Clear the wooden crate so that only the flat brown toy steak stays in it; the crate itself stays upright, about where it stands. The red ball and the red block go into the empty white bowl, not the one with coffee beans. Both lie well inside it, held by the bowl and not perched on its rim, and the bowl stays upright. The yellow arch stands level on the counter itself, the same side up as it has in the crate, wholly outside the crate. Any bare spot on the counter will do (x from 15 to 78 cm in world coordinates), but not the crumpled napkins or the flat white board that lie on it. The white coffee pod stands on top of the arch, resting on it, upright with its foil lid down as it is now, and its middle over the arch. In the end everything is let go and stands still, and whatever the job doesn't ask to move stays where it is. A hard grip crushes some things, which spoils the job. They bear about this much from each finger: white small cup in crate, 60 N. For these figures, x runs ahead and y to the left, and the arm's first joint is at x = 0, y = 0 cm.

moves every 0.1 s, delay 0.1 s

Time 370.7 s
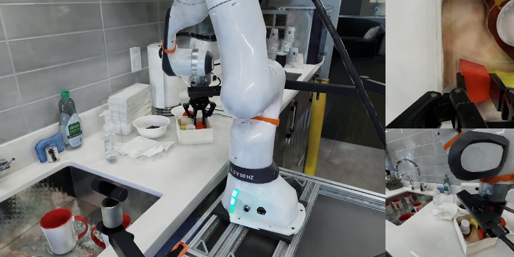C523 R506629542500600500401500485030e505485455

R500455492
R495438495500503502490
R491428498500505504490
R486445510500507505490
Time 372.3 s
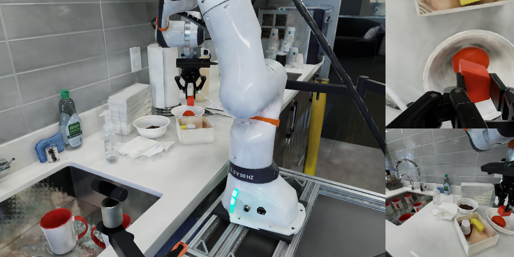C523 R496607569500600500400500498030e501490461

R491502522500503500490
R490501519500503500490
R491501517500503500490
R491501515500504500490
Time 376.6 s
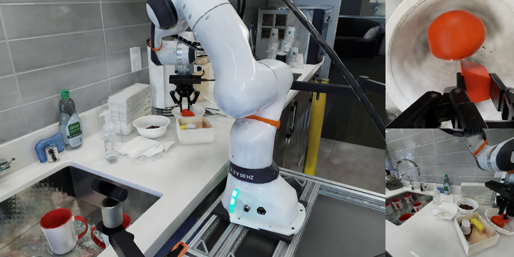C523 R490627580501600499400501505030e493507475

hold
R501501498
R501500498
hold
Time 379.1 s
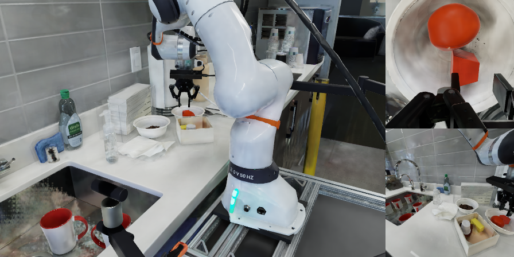C523 R489619581498600502400498501039e495502472

R497477451498495497486
R496489444498495497500
R497495444499496497500
R498497445500496497500
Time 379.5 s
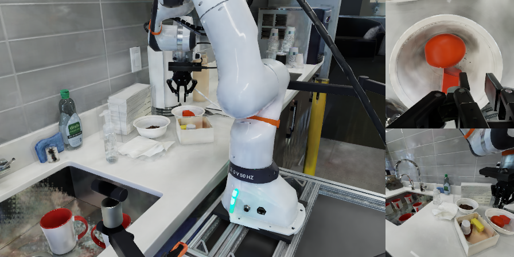C523 R486612570497600500400497495024e499493463

R499497446500497497500
R499496447501497497500
R500495451501498498500
R502494464
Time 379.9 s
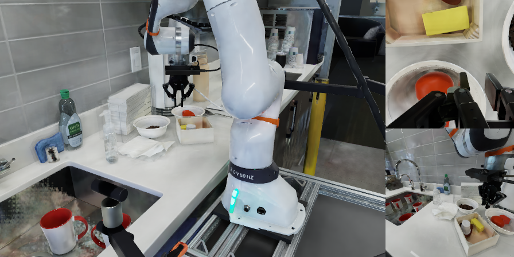C523 R484612555499600500401499488024e503486455

R503496470501500498500
R504498476501500498500
R505500480
R504500483
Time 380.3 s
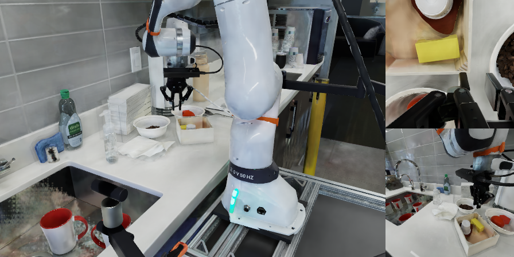C523 R482612545498600499401498484024e508481449

R505500487501501498500
R505498493501502498500
R506499495501502497500
R506499497501502497500
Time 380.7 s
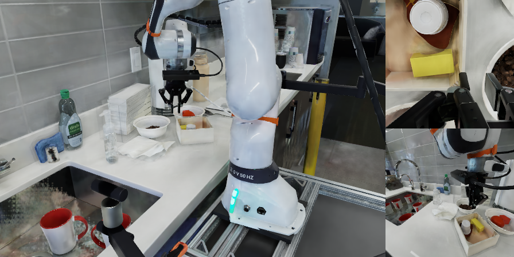C523 R481613539497600499402497483024e511480447

R506500496501502497500
R506501496502502497500
R506501497502503497500
R506500499501503497500
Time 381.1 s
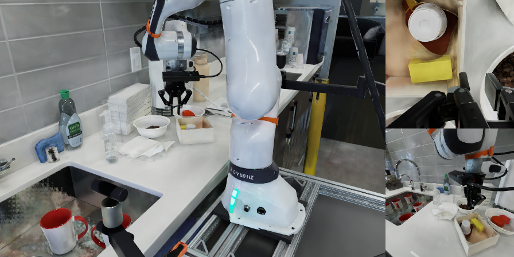C523 R481614537498600499402498481024e512479447

R506498501501503497500
R507497504501503497500
R507497505501503497500
R507497505501504497500
R507497505501504497500
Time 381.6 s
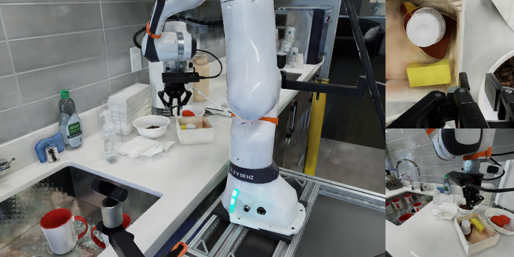C523 R481614536498600499402498481024e512479446

R506498504501503498500
R503498503
R501499502
hold
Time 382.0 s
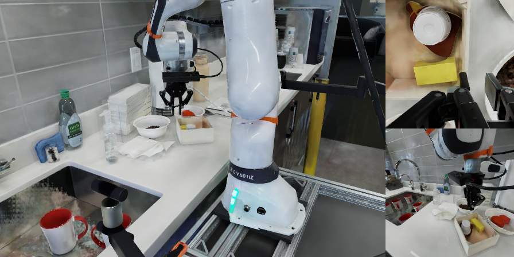C523 R483614537500600500401500484024e512479446

hold
hold
hold
R501506503500499500495
R502512504500498500495
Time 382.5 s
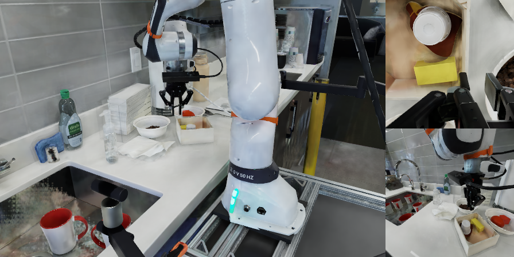C523 R482614537500600500401500484023e512479446

R502518505
R502524505
R502527505
R501527504
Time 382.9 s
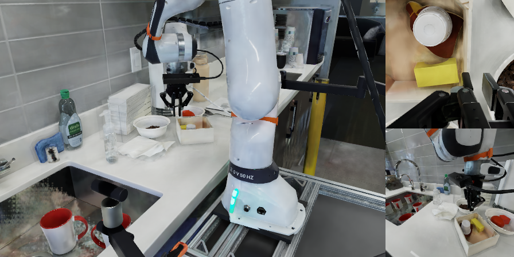C523 R483616537500600500401500484018e510480447

R500525504
R498523503
R497522503
R496521502
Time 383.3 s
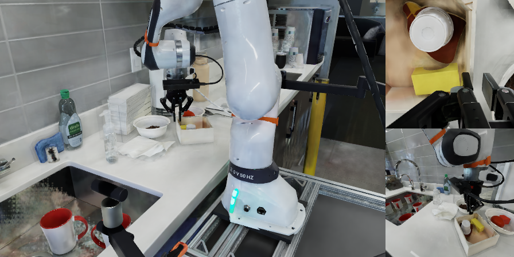C523 R483621537501600500401501484018e506482449

R497517503
R498517504
R498517504
R499517504
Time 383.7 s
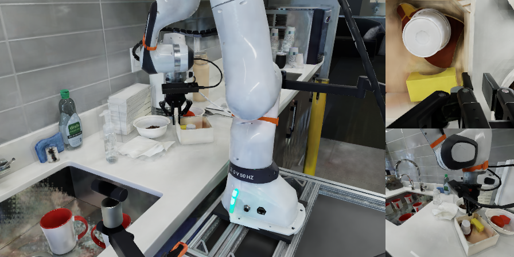C523 R482624536501600500401501484018e504483450

R499517505
R499518505
R499518505
R499515505
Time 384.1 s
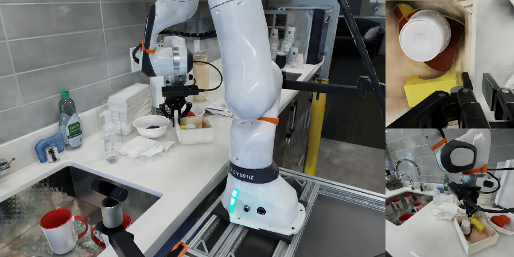C523 R482627536501600500401501484018e502484451

R499512506
R499510506
R499508506
R499508505
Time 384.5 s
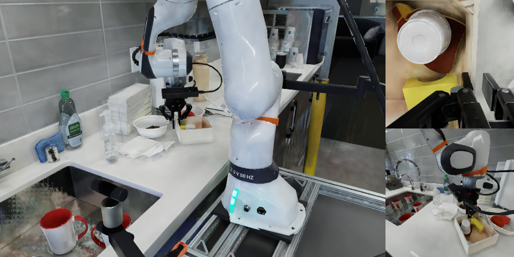C523 R482628536501600500401501484018e501485451

R499508505
R500508504
R500506504
R500503502
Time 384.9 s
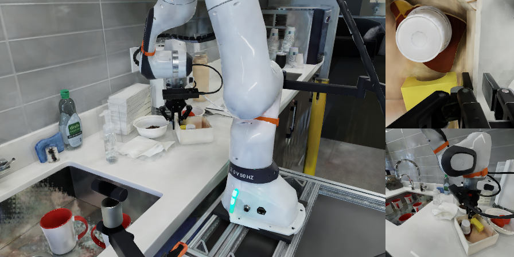C523 R482630537500600500401500483018e501486452

hold
hold
hold
hold
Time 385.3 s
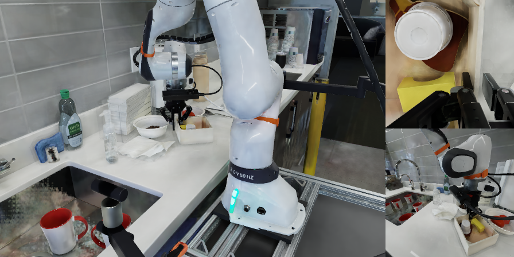C523 R482631538500600500402500482018e500487453

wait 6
R503500500
R506501501
R508502501
R510503501
R510503501500500500516
R509503500500500500516
R508502499500500500514
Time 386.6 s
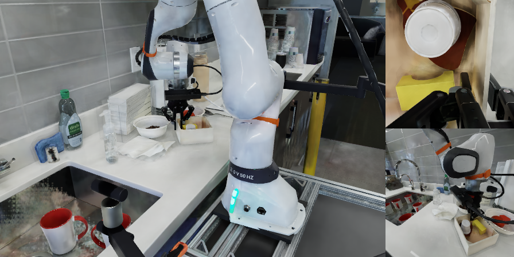C523 R484631539500600500401500483025e500487454

R507502498500500500505
R505495498
R504487497
R503473497
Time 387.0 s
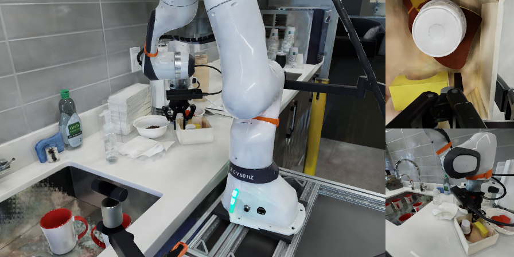C523 R485631539500600500401500483035e501486454

R503461496
R509459496499499499540
R514462496498499500540
R521477497498499500538
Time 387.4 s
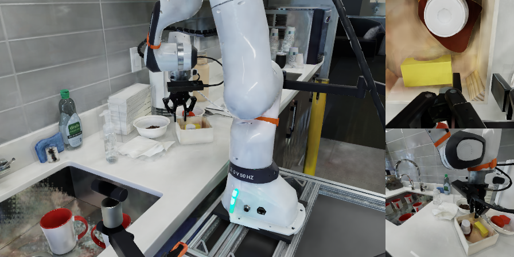C523 R486621542499600502402500481042e506483451

R524490498497499499529
R523500498497499498521
R521505499498498498513
R518506500498497497500
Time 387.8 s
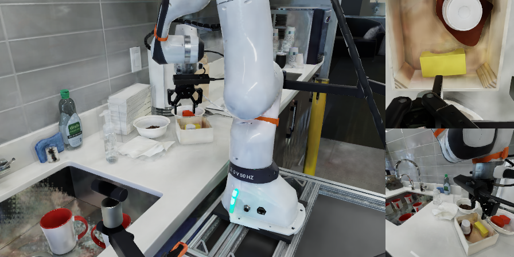C523 R491617543498600502402498481074e511481450

R513505499498498498500
R511505500498498498500
R511506500498498498500
R512507501498498498500
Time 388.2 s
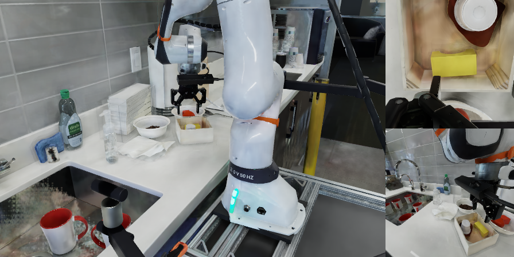C523 R494617544498600502402498479076e512481451

R512507501498498498500
R510507501498498498500
R507507500
R504506499
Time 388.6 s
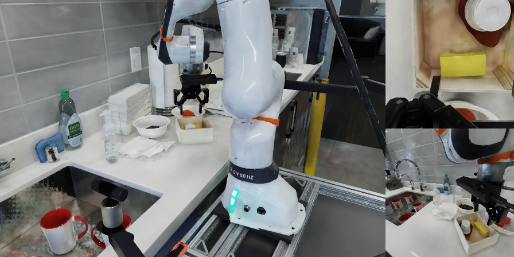C523 R497618544498600501402499478076e512481451

R502506499
R501505499
R501505499
R501505499
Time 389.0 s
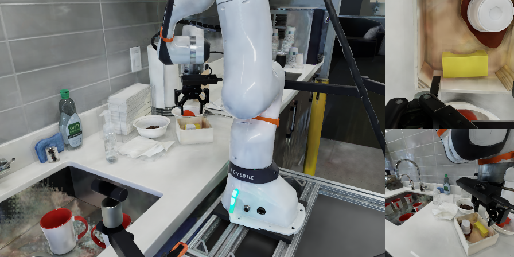C523 R497618544499600501403499477076e512481451

R501503500
R500501502
R500499502
R499499502
